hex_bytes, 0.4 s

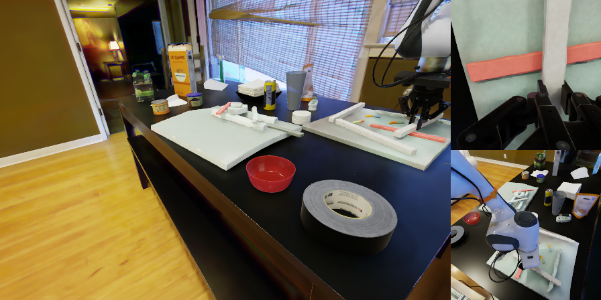R 619 296 687, 0 100 0, -49 0 87, 18. Camera 337, -3 46 89, 100 6 0

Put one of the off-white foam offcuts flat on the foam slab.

87D85652580580679FFFF
